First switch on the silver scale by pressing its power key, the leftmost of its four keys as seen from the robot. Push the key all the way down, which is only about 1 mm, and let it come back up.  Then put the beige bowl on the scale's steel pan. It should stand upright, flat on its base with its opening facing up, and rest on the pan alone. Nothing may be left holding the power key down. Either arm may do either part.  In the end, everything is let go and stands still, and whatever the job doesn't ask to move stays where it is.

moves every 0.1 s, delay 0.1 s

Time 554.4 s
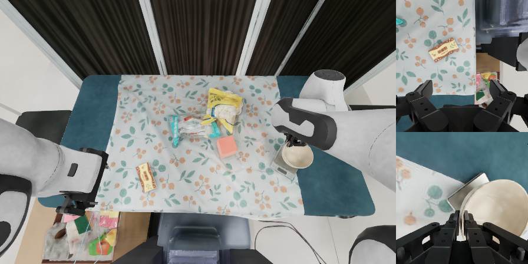C566 R593671308510597476535474410006e560541228 L433617261498600496493496400085e429530145

R501517506
R500516507
R500511507
R499508506
R499505506503500501528
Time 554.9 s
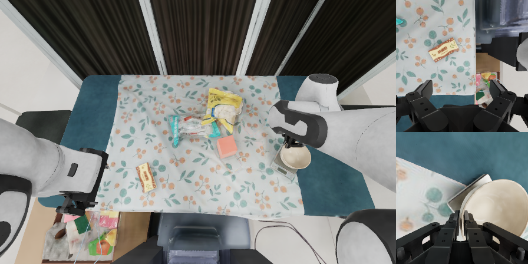C566 R594675308510596475535473410006e560544231 L433617261498600496493496400085e429530145

R499503505503500501528
R499502505503500501527
R498503505503500502517
R498503503502501502508
R498503501
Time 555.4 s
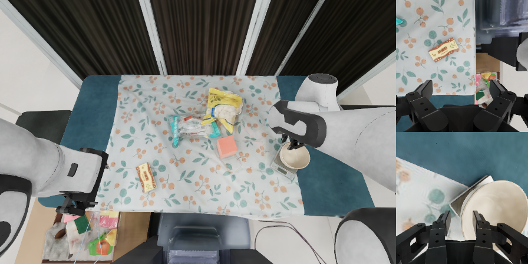C566 R594675309511597477535474410034e561544231 L433617261498600496493496400085e429530145

R498503500
R498502500
hold
hold
hold
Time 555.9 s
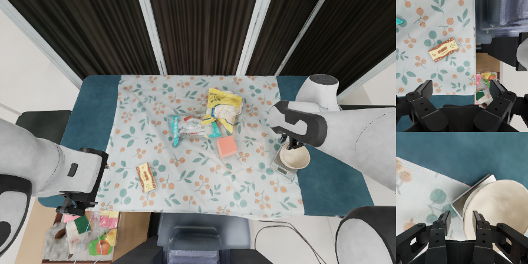C566 R594676309509597477534475409034e561544232 L433617261498600496493496400085e429530145

hold
R499488502
R498477504
R497457509
R494439511
R495446506
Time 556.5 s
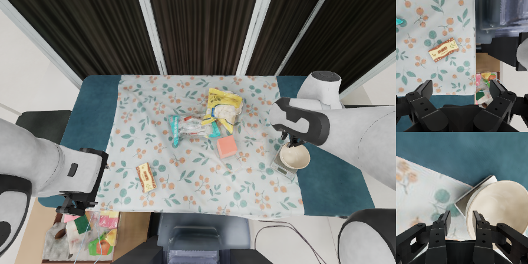C566 R593672312509597479534477409034e561543231 L433617261498600496493496400085e429530145

R496460501
R497479495
R498492492497499499500
R499496492496499499500
R499496492496499499500
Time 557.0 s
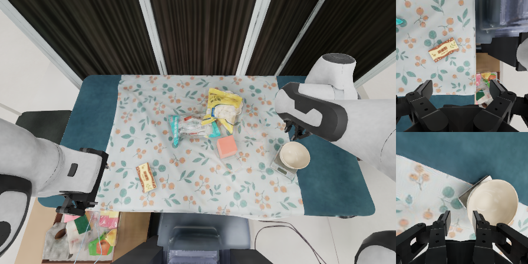C566 R592661315508598480534478409034e561540227 L433617261498600496493496400085e429530145

R499496494497499499500
R501496497
R502495499
R503495499
R504496500
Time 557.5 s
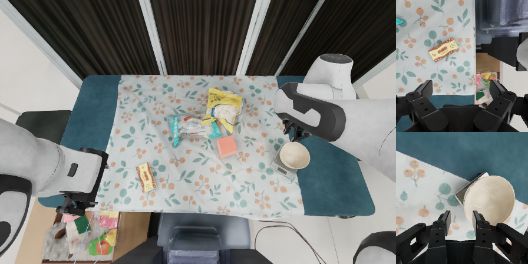C566 R592661313508597477535476410034e560540227 L433617261498600496493496400085e429530145

R503497500
hold
hold
hold
hold
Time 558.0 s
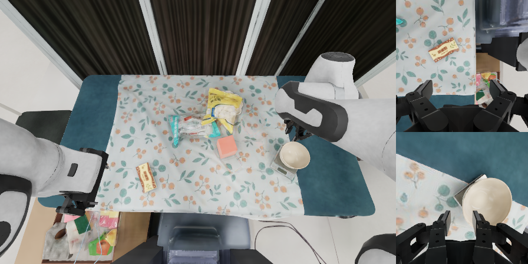C566 R592660313509597477535475410034e560540226 L433617261498600496493496400085e429530145

hold
hold
hold
hold
hold
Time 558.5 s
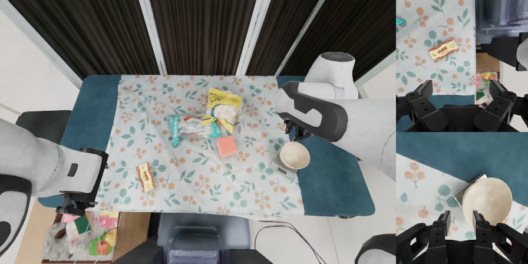C566 R592660313509597477535475410034e560540226 L433617261498600496493496400085e429530145

hold
hold
hold
hold
hold
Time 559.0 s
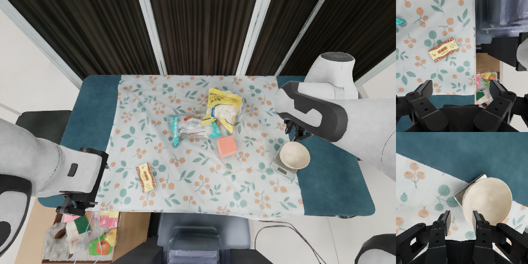C566 R592660313509597477535475410034e560540226 L433617261498600496493496400085e429530145

done
